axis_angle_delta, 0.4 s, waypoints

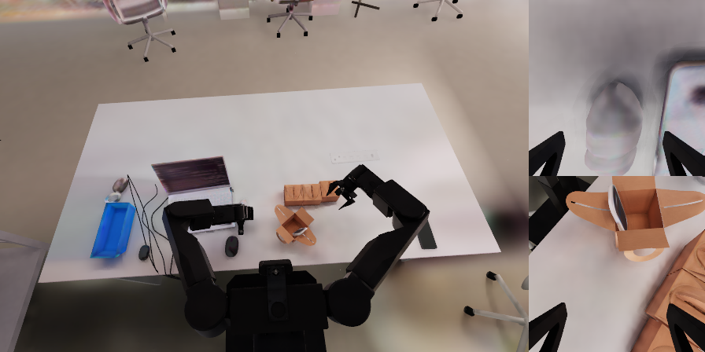R 418 -316 206, -35 55 -76, 84 54 0, 83. L 430 138 43, 18 0 -98, 1 100 0, 79. Camera 11 21 1311, 45 -1 -89, -6 -100 -2

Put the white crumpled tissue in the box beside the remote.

right position: 0.0 0.0 0.0; rotation: 0.97 0.11 0.23 0.1; gripper: 8.4
left position: -0.4 0.0 -1.2; rotation: 0.23 0.68 0.70 1.3; gripper: 7.2
